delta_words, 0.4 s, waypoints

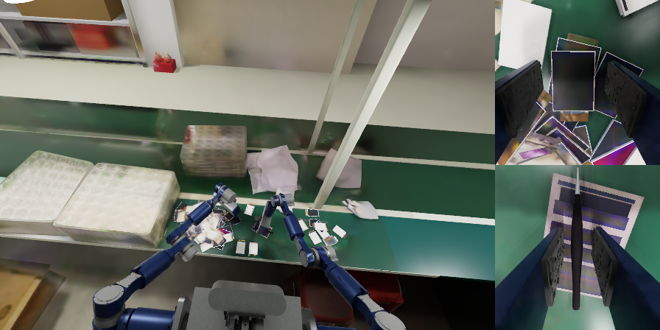R 110 1212 575, -12 99 3, 29 1 96, 22. L -61 1188 665, 15 98 15, 73 -1 -69, 52. Camera 1227, 2 76 65, 100 -3 0

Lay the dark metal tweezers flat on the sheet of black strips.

R right 4 up 15 near 3 open 34 L left 2 down 2 near 2 tipaway 0 close 1
